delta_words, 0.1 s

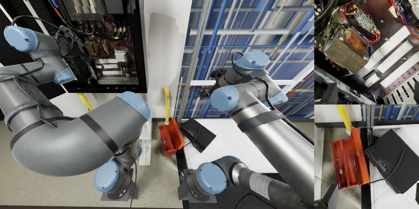R 334 351 472, 1 88 48, 100 0 -3, 87. L -472 110 661, -5 28 96, 73 67 -16, 88. Camera 1362, 0 64 76, 100 0 0

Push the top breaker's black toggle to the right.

L left 87 up 16 away 13 tipaway 7 cw 3 tipleft 15
